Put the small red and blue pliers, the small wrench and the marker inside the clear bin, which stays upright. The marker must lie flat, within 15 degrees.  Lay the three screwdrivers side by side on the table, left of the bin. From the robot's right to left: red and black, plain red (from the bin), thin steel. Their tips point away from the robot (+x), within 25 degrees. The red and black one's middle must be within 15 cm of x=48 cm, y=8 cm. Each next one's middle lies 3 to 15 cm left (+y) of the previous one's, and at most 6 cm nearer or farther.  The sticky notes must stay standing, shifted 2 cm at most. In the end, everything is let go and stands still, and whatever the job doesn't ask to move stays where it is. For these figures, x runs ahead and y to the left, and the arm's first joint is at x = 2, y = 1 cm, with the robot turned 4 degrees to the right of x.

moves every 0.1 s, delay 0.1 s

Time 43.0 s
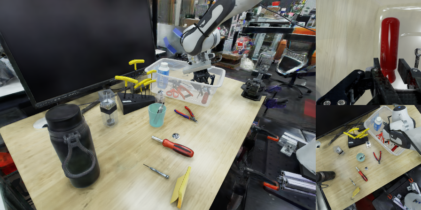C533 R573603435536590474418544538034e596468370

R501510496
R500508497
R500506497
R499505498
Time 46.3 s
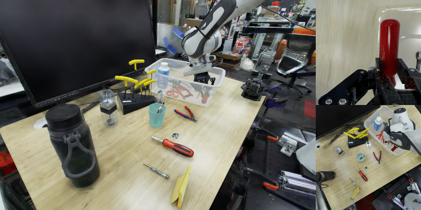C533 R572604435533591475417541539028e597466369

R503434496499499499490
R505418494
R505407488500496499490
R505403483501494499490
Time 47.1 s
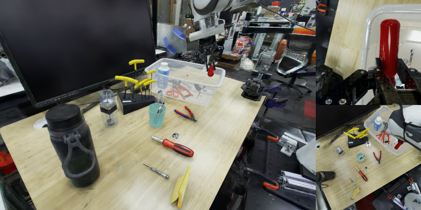C533 R567560421531593481410535526028e616447350

R483502418502470505490
R476513420502468507490
R470516423502467508490
R465514427502467508490
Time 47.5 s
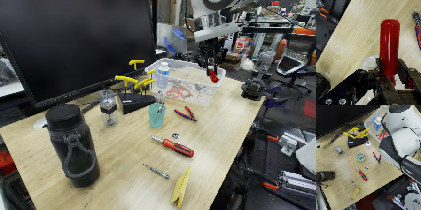C533 R559562398528595489404529500028e623443340

R461513430501467508490
R457512432500467509490
R454512433499467509490
R451513432497467509490
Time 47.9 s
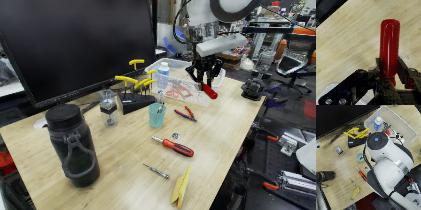C533 R544567373521598499409519464028e625442334

R449516432495468508490
R447519432494468508490
R446527434494469507490
R445535436494470505490
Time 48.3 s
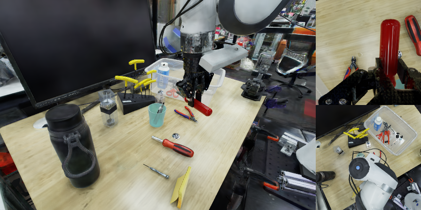C533 R530572352512599500424509435028e620443331

R447547440493472504490
R446556444493473503490
R454565457494479502490
R461570468495484501490
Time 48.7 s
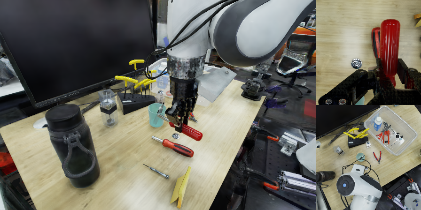C533 R519584336507600498441503419028e610447332

R471565481496490500490
R478557490498494499490
R482541496499497499490
R485528499
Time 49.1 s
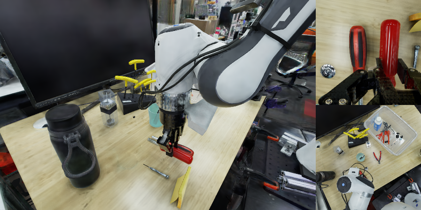C533 R515601331508600495447500415028e596453334

R486518500
R488512501
R489509501
R490507501
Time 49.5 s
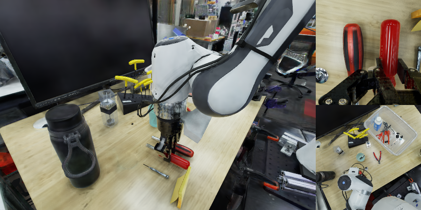C533 R514604331508600494447499415028e593456334

R491507501
R491507501
R491507501
R492507502
R494505502
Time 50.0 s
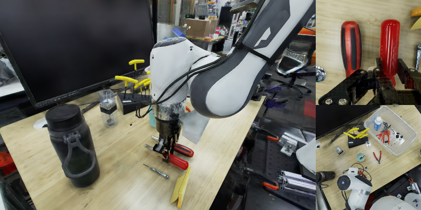C533 R513605331508600495448500415028e592456334

R497503502
R499501502
hold
R502499500
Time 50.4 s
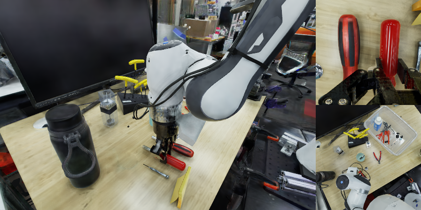C533 R512606332508600496449500414028e590458334

R502498500
R502498500
R502498500
R502498500
R502498500
R502498500
R502498500
R502498500500500500514
R502498500500500500512
R502498500500500500512
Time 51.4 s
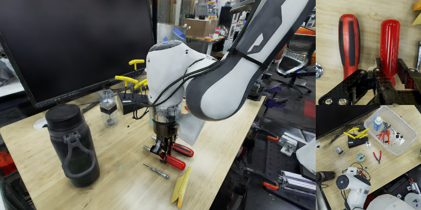C533 R512606332508600496449500414035e590458334

R502498500500500500505
R502487500
R503475500
R500453505501507501500
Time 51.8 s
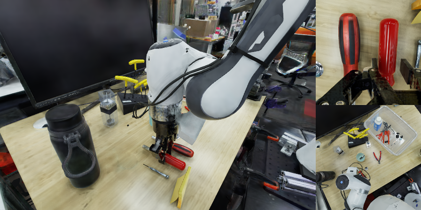C533 R511602332507600496448500414040e594455333

R498435510501514503500
R491437524504532506500
R487447536507547508500
R487469544510556508500
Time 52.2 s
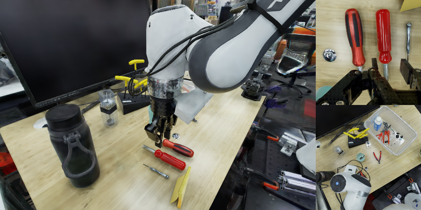C533 R507585338500600499430500429040e600451333

R487488547512560507500
R488500547513562505500
R486504547514562504500
R486504549515562502500
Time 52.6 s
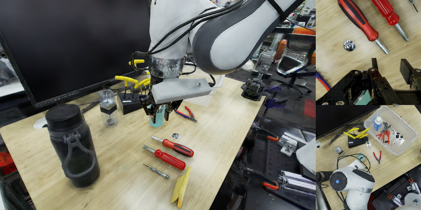C533 R505580354498599514402501482040e603449332

R486505551516563499500
R487506550516560497500
R486507548515556495500
R487508540512547494500
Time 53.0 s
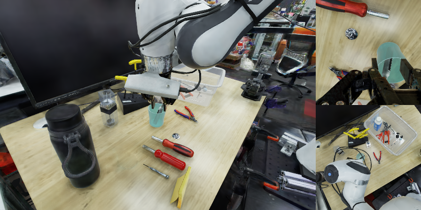C533 R506579371515596525412501548040e596453333

R487509534510539494500
R487510520507526496500
R488511507503515498500
R489511498501508499500
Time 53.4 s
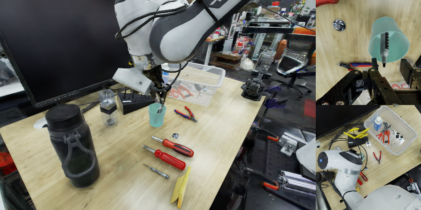C533 R505579379525593528426500567040e590457333

R492509495500505499500
R493508495499504499500
R494508495499504499500
R495507497
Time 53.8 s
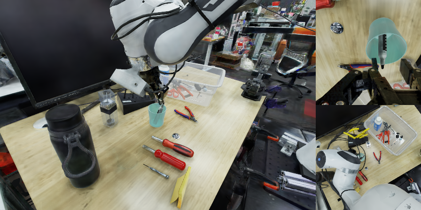C533 R504579378526593527428500569040e588459333

R496506498
R498504500
hold
hold
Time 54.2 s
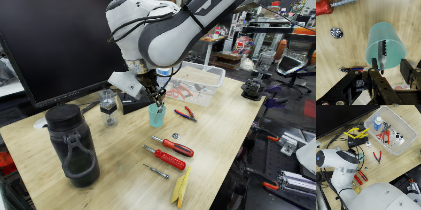C533 R502582377527593526429500571040e586461333

R501498500
R501498499
R501498499
R502499499
R502499499
R502499499
R502499499
R502499499
R505509501500501500486
R509519503500502500486
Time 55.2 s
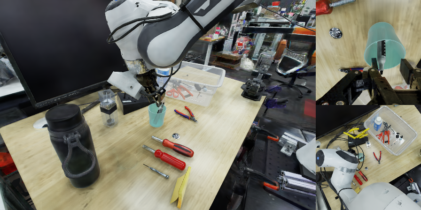C533 R502581378527593526429500571037e586461333

R512529506500502500489
R511537510
R506535511
R503531510
